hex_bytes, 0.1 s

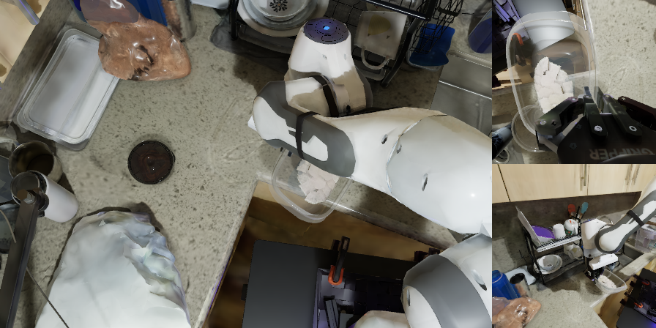R 91 1045 317, -9 96 -25, -84 6 54, 13. Camera 1211, 0 97 26, 100 0 0

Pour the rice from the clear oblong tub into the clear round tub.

800800800800800800FFF
